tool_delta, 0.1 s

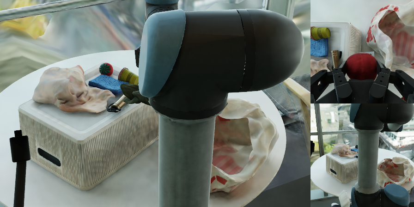R 6 678 1143, -3 97 26, 81 18 -56, 60. Camera 939, 0 55 84, 100 0 0

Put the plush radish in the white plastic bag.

R541604498489479497460
